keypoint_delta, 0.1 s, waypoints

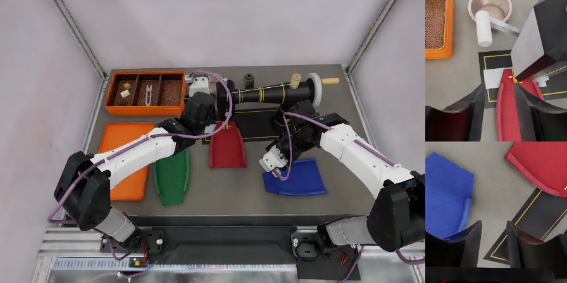R 183 744 365, -49 87 3, -59 -35 73, 33. L -50 671 499, 11 44 89, 99 -11 -6, 37. Camera 858, -3 87 49, 100 4 0

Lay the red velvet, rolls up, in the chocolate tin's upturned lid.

R499499501498499501503503494 L507568482485540480499528482
